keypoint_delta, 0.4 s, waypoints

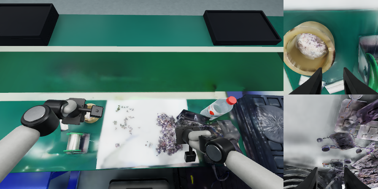R 205 648 112, -3 91 40, -100 0 -9, 32. L -247 565 155, 0 100 0, -5 0 -100, 26. Camera 666, 2 90 43, 100 -2 0

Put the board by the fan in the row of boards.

R499508500505501500496501498 L500500500500500505500500496
